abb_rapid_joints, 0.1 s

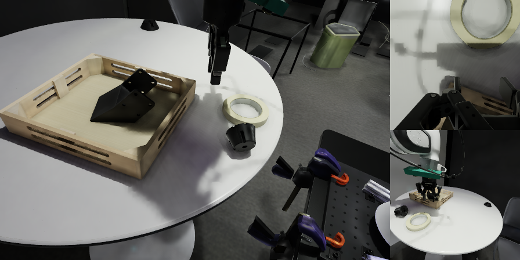R joints 5 1 -8 -130 2 129 -36, 507 -30 93, -4 1 -100, -51 86 3, 52. Camera 339 423 366, 29 -67 -68, -88 -47 9
MoveAbsJ [4.6,0.6,-8.3,-130.4,1.9,128.9,-35.7], vmax, fine, tool0;
g_MoveTo 52.1;

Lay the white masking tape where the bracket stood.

MoveAbsJ [1.1,-5.5,-11.6,-142.4,-0.5,137.3,-41.7], vmax, fine, tool0;
g_MoveTo 52.4;
